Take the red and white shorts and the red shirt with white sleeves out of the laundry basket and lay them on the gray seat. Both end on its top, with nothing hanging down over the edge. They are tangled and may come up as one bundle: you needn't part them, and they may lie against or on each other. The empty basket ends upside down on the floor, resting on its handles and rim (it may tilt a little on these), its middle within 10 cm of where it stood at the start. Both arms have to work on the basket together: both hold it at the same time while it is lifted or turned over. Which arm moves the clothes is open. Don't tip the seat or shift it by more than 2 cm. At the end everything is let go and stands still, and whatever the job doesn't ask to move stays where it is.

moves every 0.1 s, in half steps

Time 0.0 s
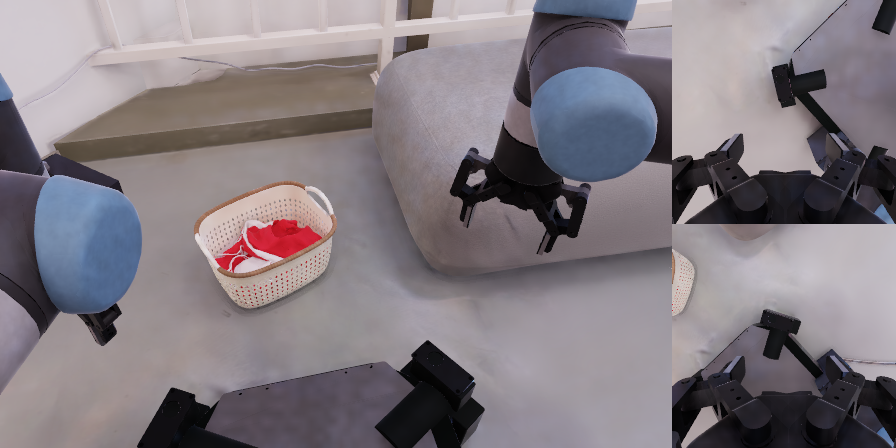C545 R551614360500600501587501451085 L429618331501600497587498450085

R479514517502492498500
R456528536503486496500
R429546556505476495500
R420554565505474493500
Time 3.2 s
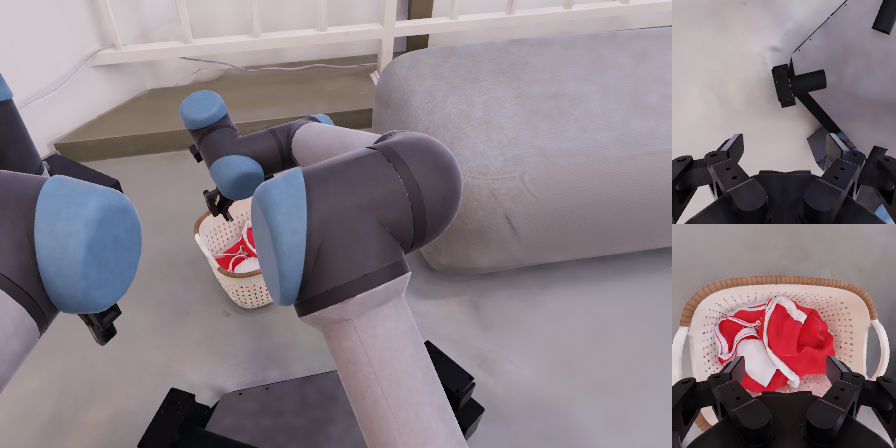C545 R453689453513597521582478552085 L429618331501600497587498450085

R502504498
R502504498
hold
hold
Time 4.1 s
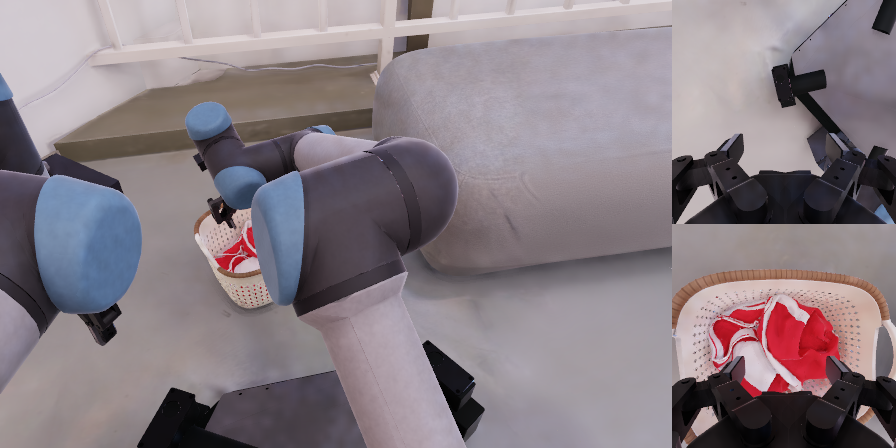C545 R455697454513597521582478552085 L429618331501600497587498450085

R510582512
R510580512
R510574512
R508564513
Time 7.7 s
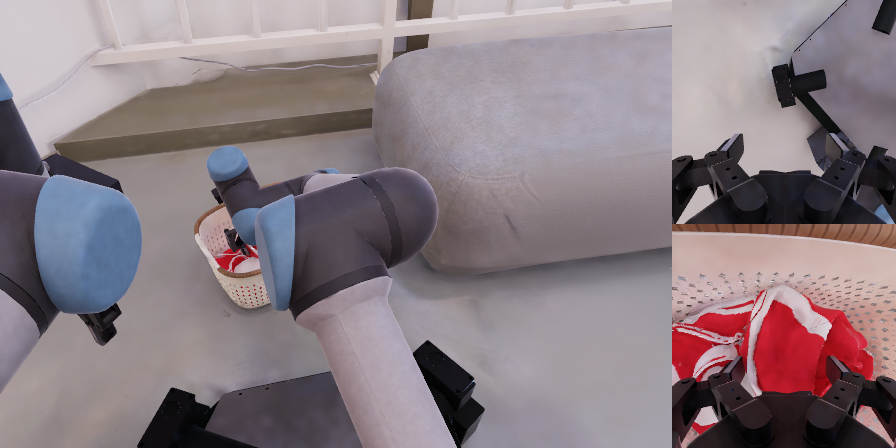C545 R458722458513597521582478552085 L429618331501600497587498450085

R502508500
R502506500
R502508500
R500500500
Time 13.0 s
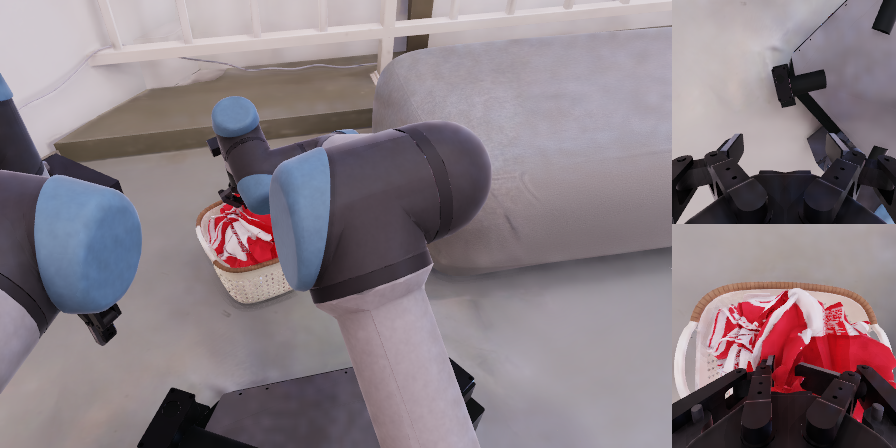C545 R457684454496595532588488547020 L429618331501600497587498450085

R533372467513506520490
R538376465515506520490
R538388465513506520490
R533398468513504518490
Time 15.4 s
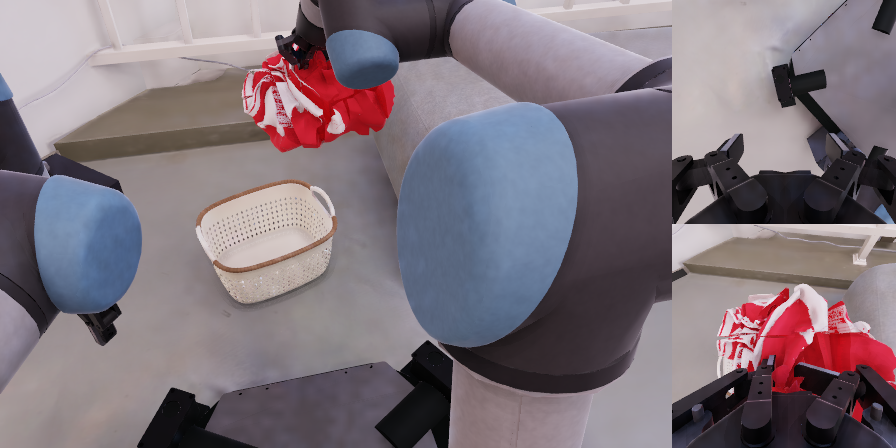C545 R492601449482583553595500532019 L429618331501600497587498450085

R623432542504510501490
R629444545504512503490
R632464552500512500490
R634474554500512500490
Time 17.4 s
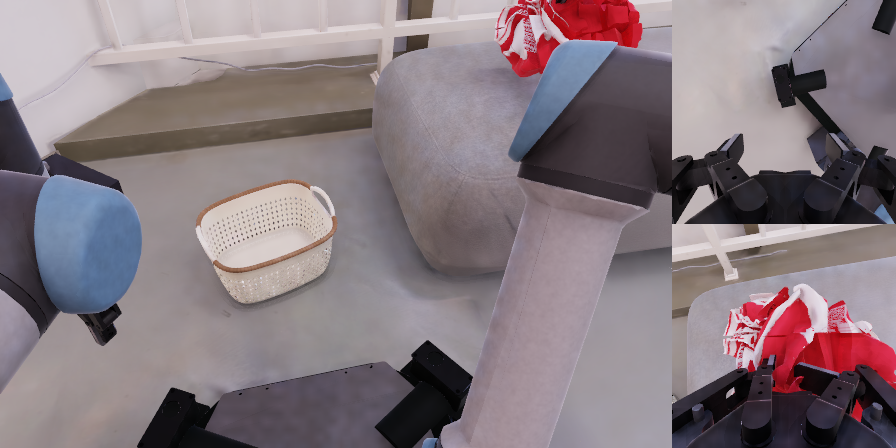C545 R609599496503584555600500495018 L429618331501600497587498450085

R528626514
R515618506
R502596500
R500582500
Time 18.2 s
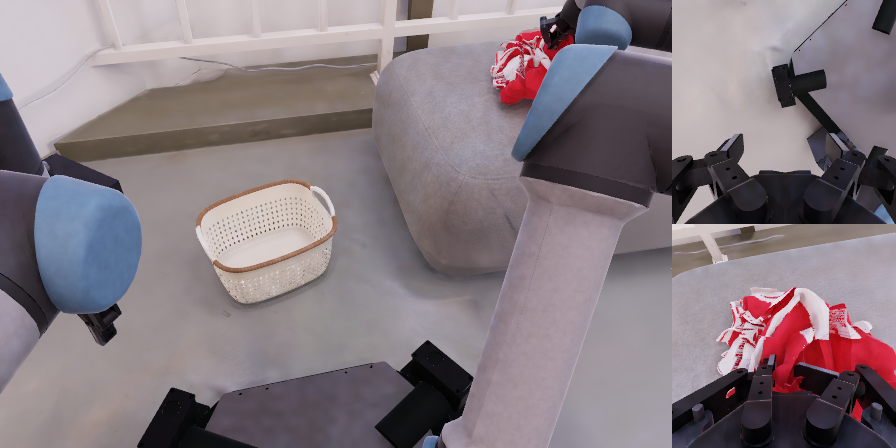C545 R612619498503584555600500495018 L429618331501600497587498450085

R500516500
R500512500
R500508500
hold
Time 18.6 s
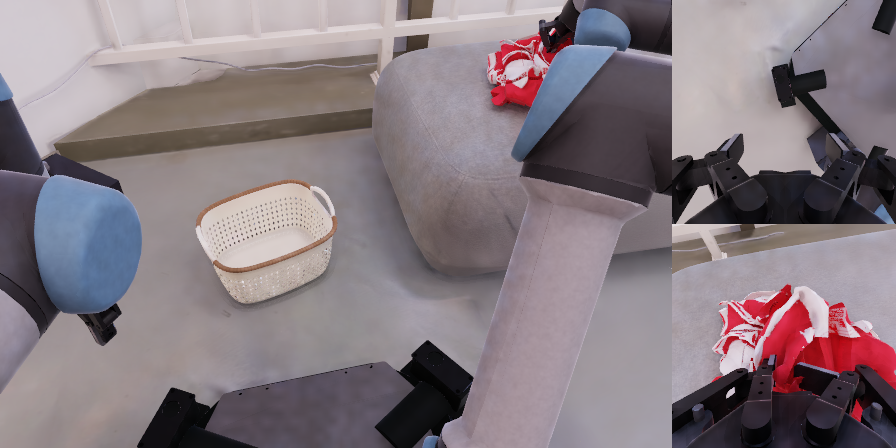C545 R612621498503584554600500495018 L429618331501600497587498450085

hold
hold
R500500500500500500540
R500500500500500500540
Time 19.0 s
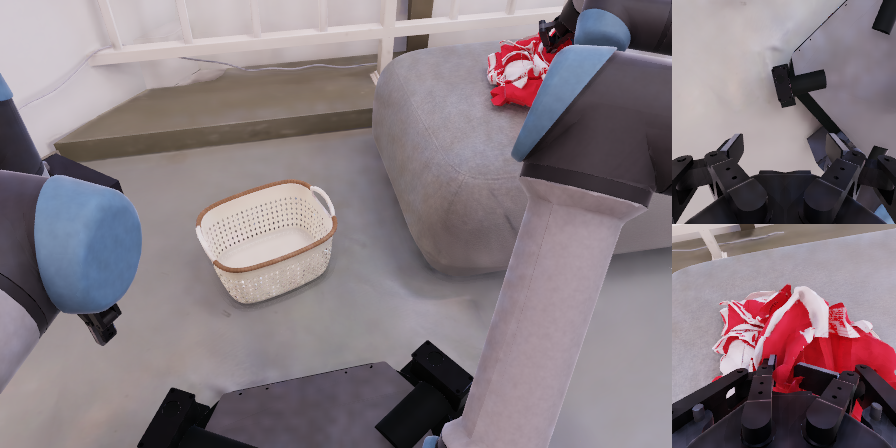C545 R612621498503584554600500495018 L429618331501600497587498450085

R500500500500500500540
R500500500500500500540
R500500500500500500535
R500500500500500500523
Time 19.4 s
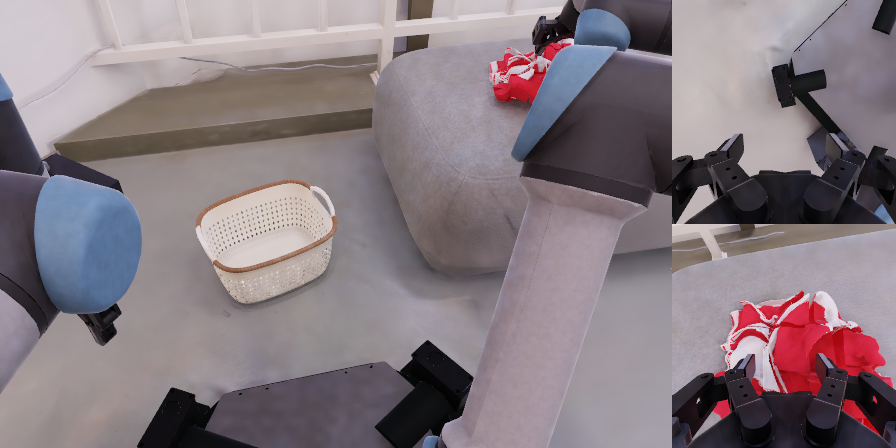C545 R612621498503584554600500495069 L429618331501600497587498450085

R500500500500500500511
hold
hold
hold
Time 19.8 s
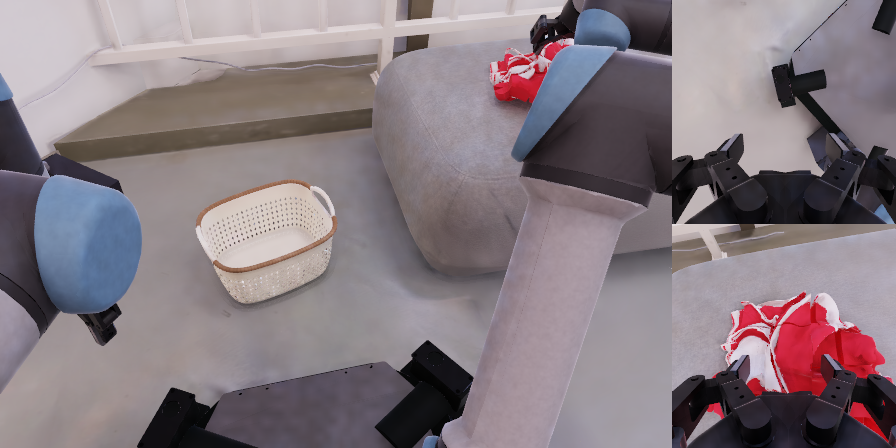C545 R612621498503584554600500495075 L429618331501600497587498450085

hold
hold
hold
hold
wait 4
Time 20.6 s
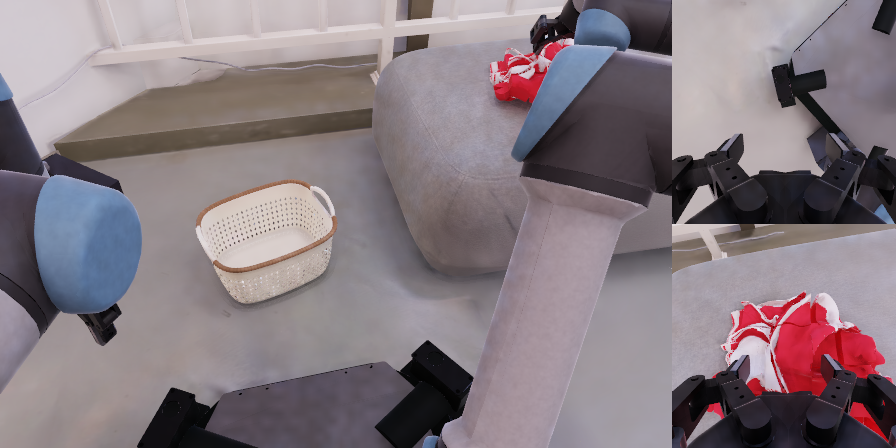C545 R612621498503584554600500495075 L429618331501600497587498450085

R499472490 L497510518501494496500
R499444480 L493520535499490492500
R487408466 L490532557500484486500
R476390458500498498500 L488536565500482484500
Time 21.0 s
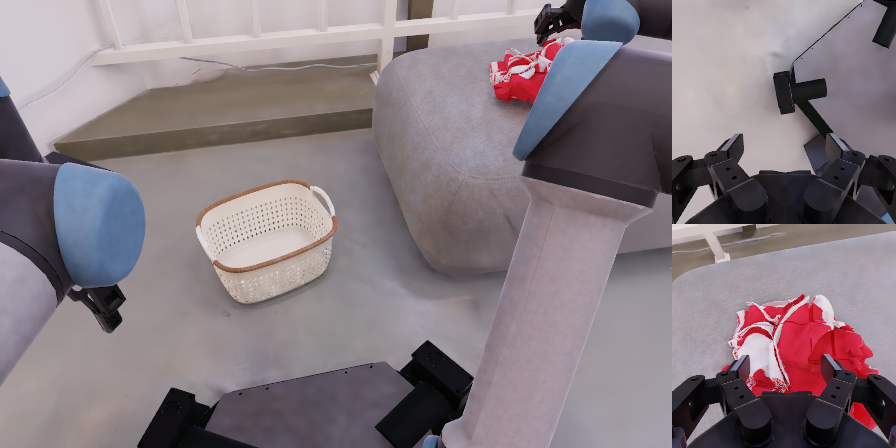C545 R610613494502585553600500495075 L428622338506600497590493456085

R429410449499490496494 L487542577501478482493
R391440445495484493494 L485544585501476480493
R356480448493480493490 L482548592501474478490
R355496454491480495500 L482550596501472478500
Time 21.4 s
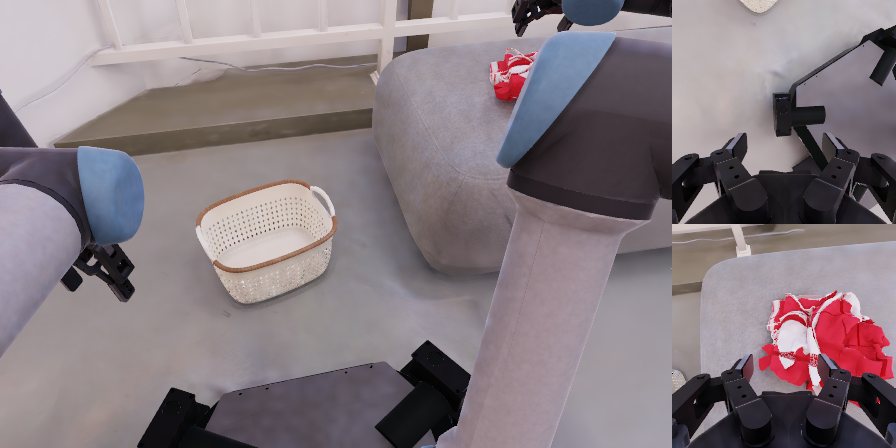C545 R592606485500587549600497504066 L425630353519598499594481470077

R353514458491480495492 L481552598501472478493
R354516460491480495500 L483552599501472478500
R354520460491480493491 L483550599501472478493
R354518460491480495495 L481550598499472478500
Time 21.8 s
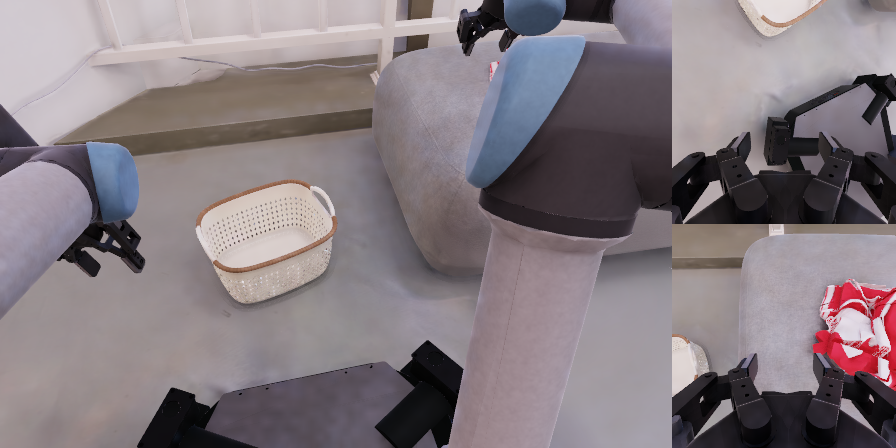C545 R566611478497590543598495517057 L422640370532595504594468487069

R354520460491480495491 L481550598499472478494
R355522458493480495495 L481552598502472476500
R355522458493480493490 L481552598501472478494
R355522458491480495495 L479552598501472478500
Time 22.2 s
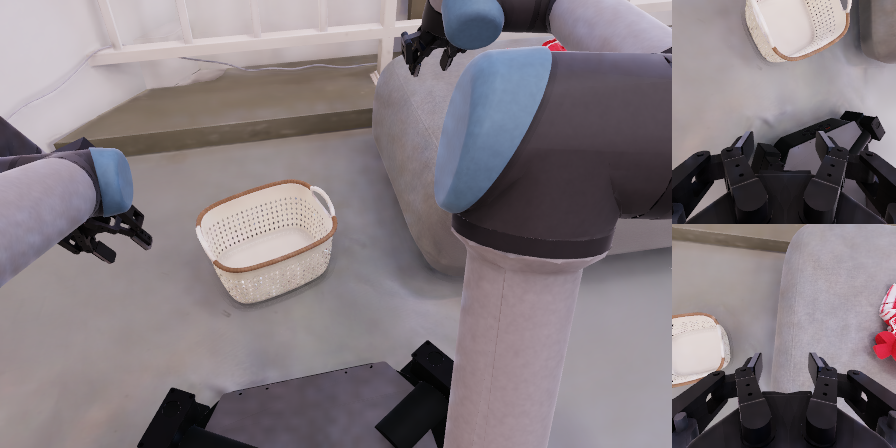C545 R540617471495593537595493530047 L419650388544589511589455503063

R358528465489480494491 L479552598499472478493
R359542469486480496500 L481552598502472476500
R370564479484482498493 L481552598502472476493
R376580488480484501500 L481552598501472478500
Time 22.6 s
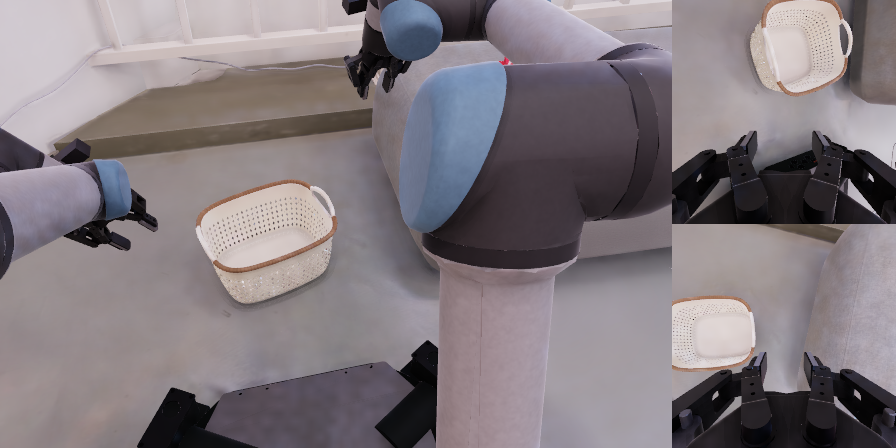C545 R515627466493596527591495541039 L416659405554582520580443517056

R402604504475486502500 L481554598499472478494
R419616516473488504500 L484556597499472478500
R445632528471492506500 L491562592501476480495
R457634534471496508500 L495564588501478482500
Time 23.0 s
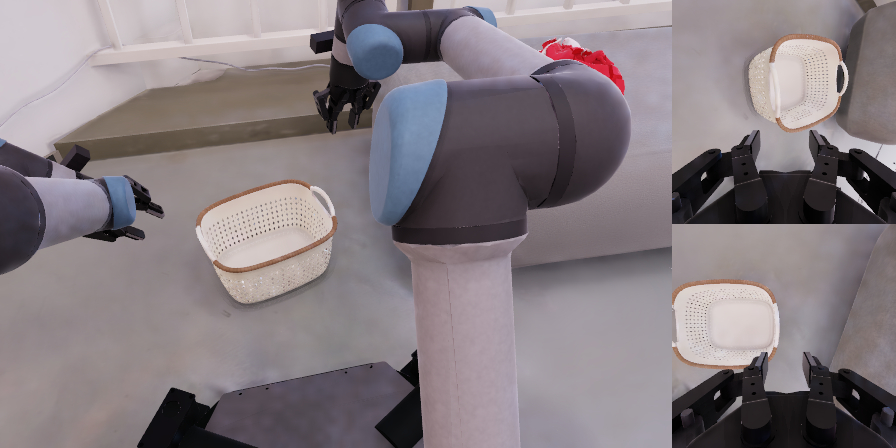C545 R502649468489599509588505547038 L413669422560574529568433529051

R468636536471498508500 L508568572500484486500
R473634534473498506500 L518568557499488490500
R478620525481498505500 L529564535501494496500
R482606515487498504500 L533558525
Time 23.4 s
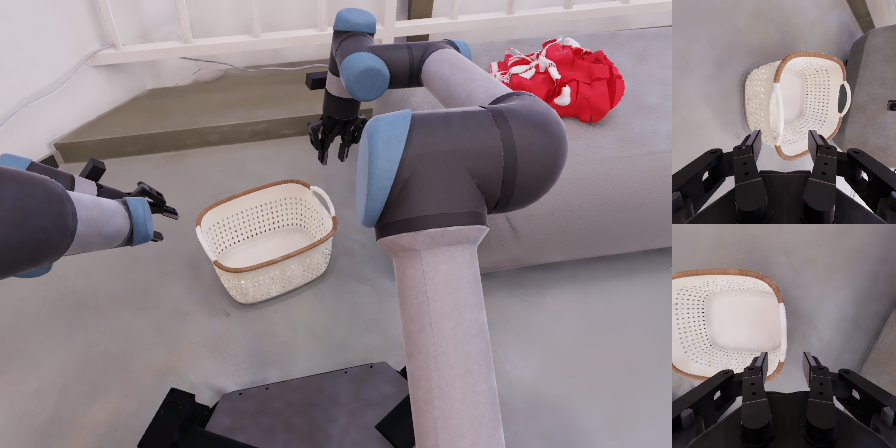C545 R498673473486599493587516547038 L416681431562571534562429534050

R485582504493498503500 L528548516
R488566502 L524542514
R492534501 L513524508
R494514501 L507510505
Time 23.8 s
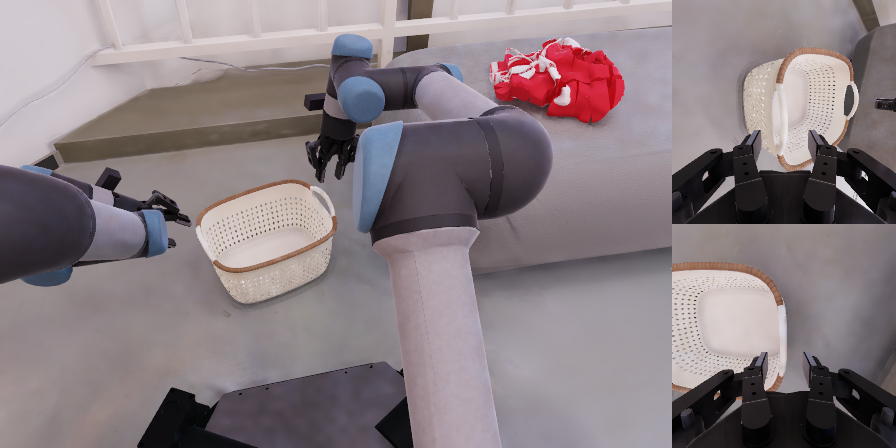C545 R496684474485598491587518547038 L420687433562571534562429534050

hold
hold
hold
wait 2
R496516499 L515516508
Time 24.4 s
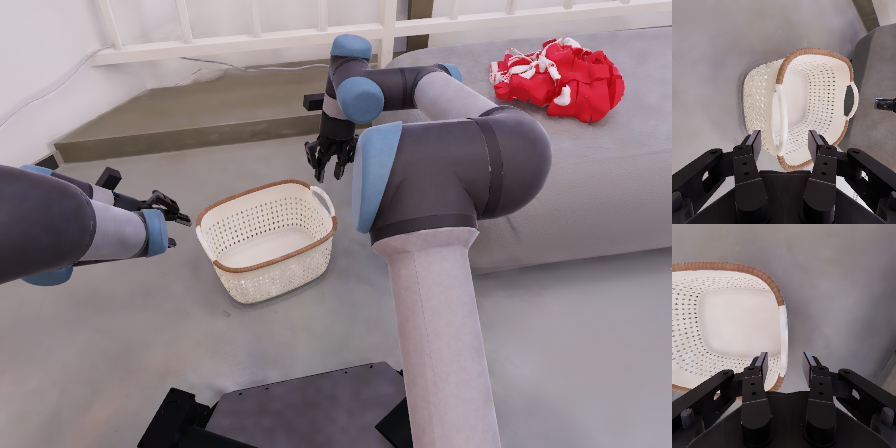C545 R496684474485598491586518547038 L420687433562571534562429534050

R494534499 L530532515
R490552499500500498495 L540542520
R490558497500500500495 L540542520
R491554495500500500492 L534536519500500500492
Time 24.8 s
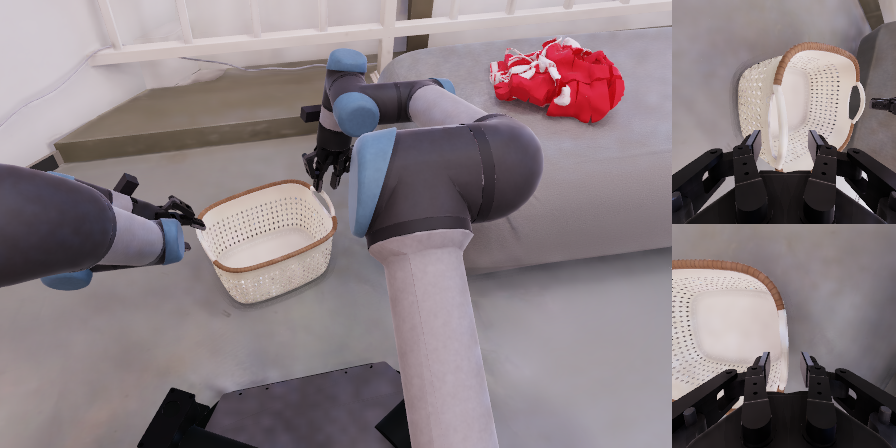C545 R494691474485599492587517547033 L426693436562571534562429534050

R493548493 L530534517500500500492
R497536493500500498495 L520524513500500500491
R497532493 L517520509
R499518496 L509510505
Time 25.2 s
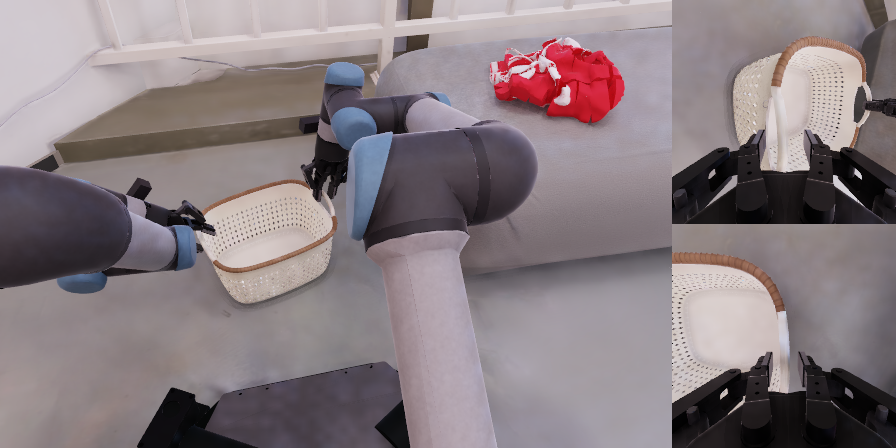C545 R493698473485599492587517547028 L430698439562571534562429534041

R501510496 L504504503
R503504496
R503504496
hold
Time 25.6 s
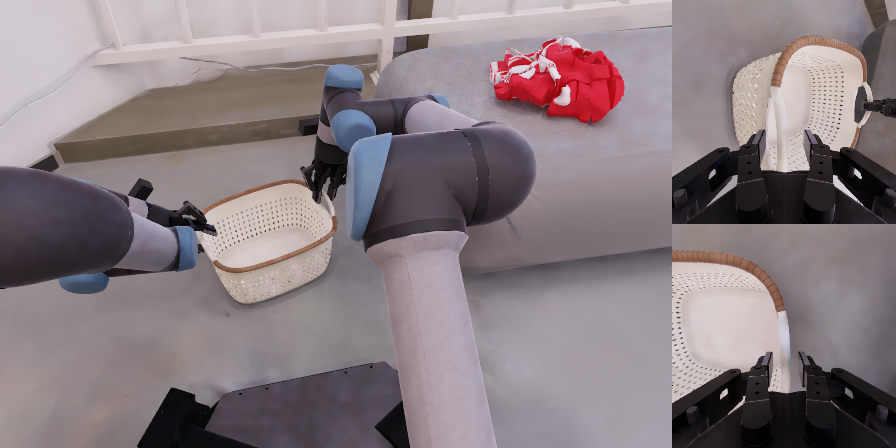C545 R493699473485599492587517547028 L431698439562571534562429534040

R502502498498500500472 L500500500500500500460
R502500500500500500472 L500500500500500500460
R500500500500500500474 L500500500500500500461
R502500500500500500490 L500500500500500500476
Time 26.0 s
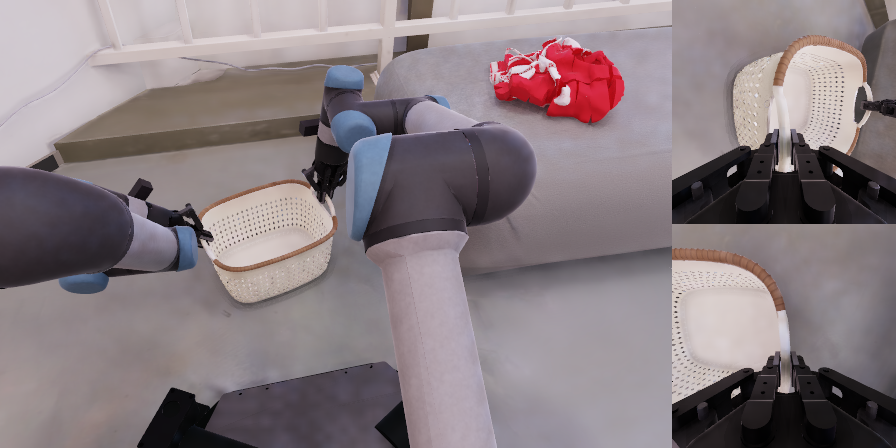C545 R493699473485599492587517547009 L431698439562571534562429534011

R500498498498500502490 L500500500500500500490
R500498498500500502490 L500500500500500500490
L500500500500500500489
hold
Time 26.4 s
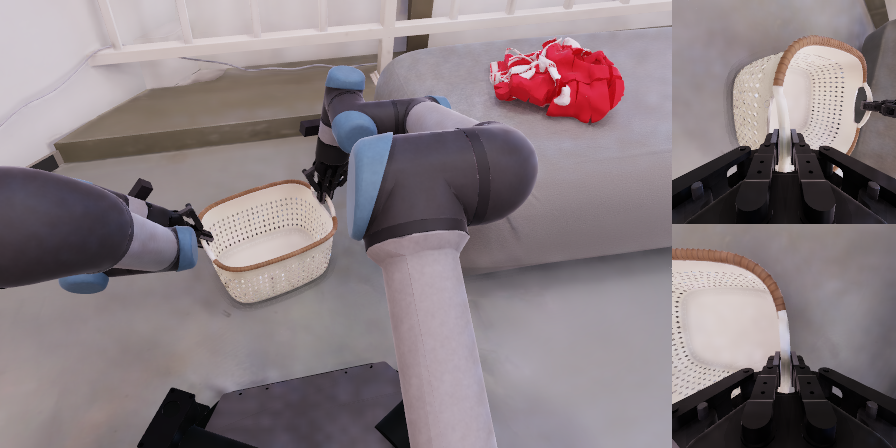C545 R493699473485598492586517547009 L431698439562571534562429534011

hold
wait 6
R496492497498500502490 L496494497502502500490
R492486497497500504490 L492488497504504501490
R487478494495500507490 L487480494506506499490
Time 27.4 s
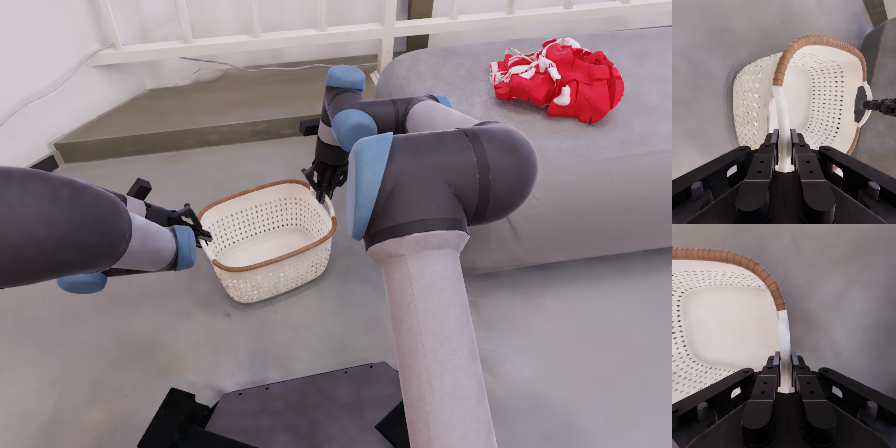C545 R493699472484598490586519547009 L430698439562571534563429532011

R485472494496498512490 L485474494508508499490
R481462491496498514491 L481466493510510499490
R479456491496496516490 L479462493510512501490
R475450488495496518490 L473458490512512502490
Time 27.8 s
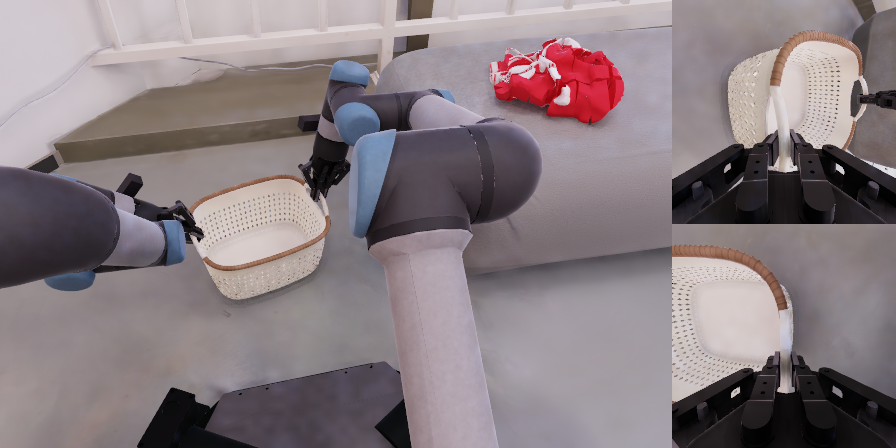C545 R489695470476596486584528547010 L427693437564569533565428524009

R473446488495494519490 L469454489514514500490
R471442488497492522490 L463452489518516501492
R473444488497490522490 L460452486518516501494
R473444488501488522490 L456452485518516503500
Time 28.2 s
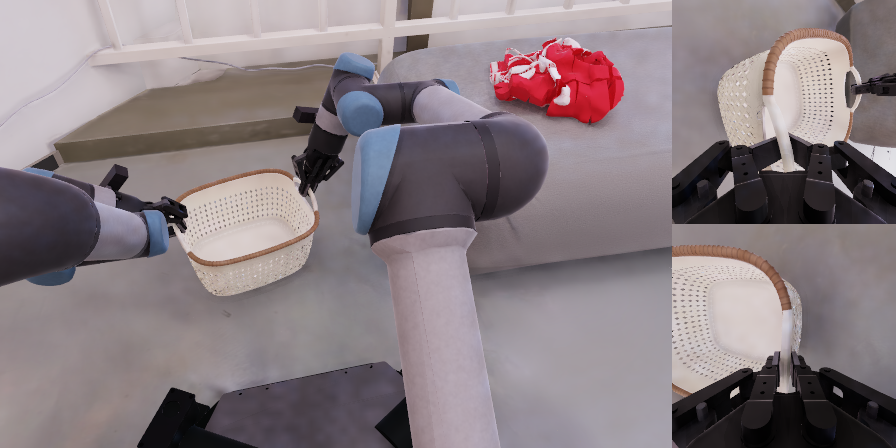C545 R483688466464591481576540550011 L422686435568566533566426510000

R474446486501486522490 L453452487518516503500
R474446486502484525490 L451456487520518503500
R472448486502484525490 L449456486522518503500
R470450485506482525490 L448458484524518504500
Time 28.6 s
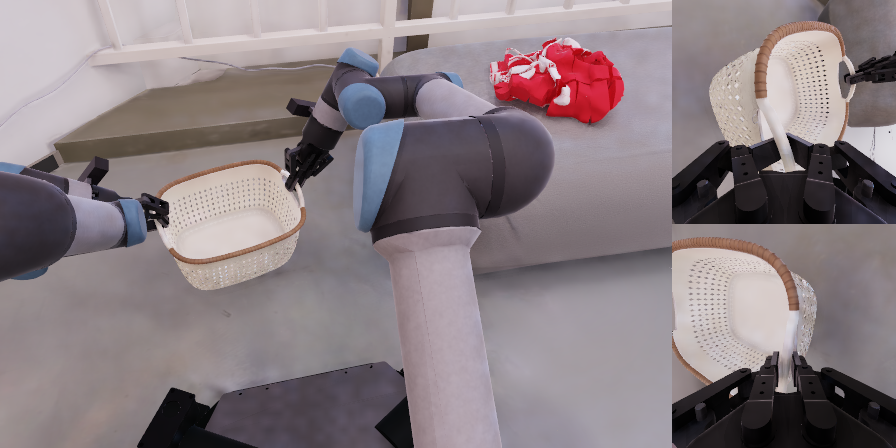C545 R476681462452585477564551558013 L415680433571563532568427494000

R470454485508482525490 L446458484525518506500
R468458483510478526490 L442462483527520506500
R466460483512478526489 L438464483527520506500
R464464481516476529489 L432470482529522506500
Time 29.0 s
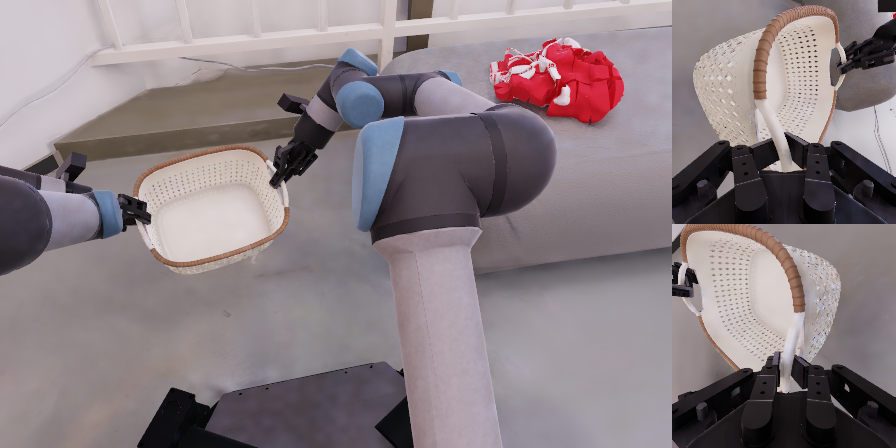C545 R467675458442577474546557568010 L407675430574559532567431473000

R462466480520474529489 L430472482531522507500
R462470480524472530490 L428476479533524509500
R462474482526472530490 L428480479533524509500
R464480483528474530490 L429486477535524509500
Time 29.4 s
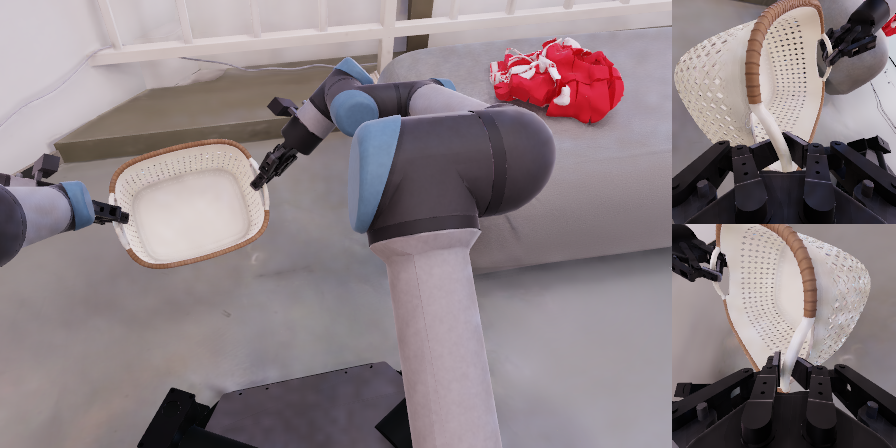C545 R458672453432568472521555581010 L398671427577556531563442449000

R464482485528474528490 L426490479537524510500
R466488483530476527490 L429498477537524510500
R468492485532476527490 L428504479537524510500
R472502486534478527490 L431510478537524510500
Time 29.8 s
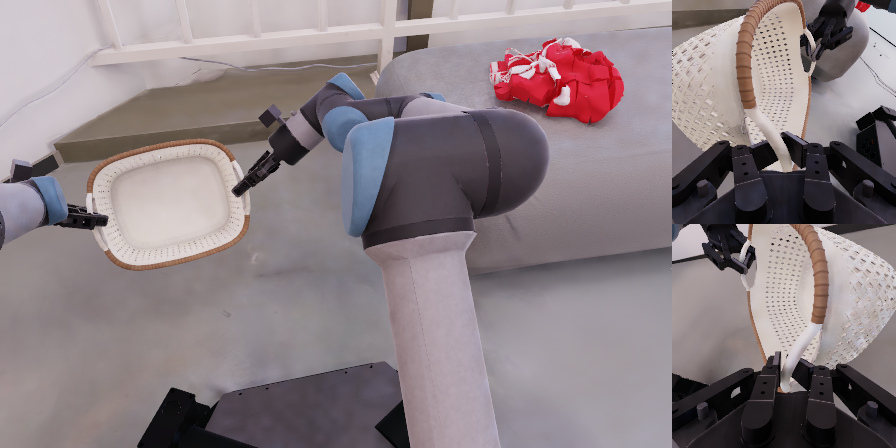C545 R449672448424559472498541591010 L389670425580552530555459427000

R471502488536478528490 L431514478537524510500
R473510488537478526491 L433520478539524510500
R475516488537480524491 L434524478539526510500
R477524489535480521491 L438530479539526510500
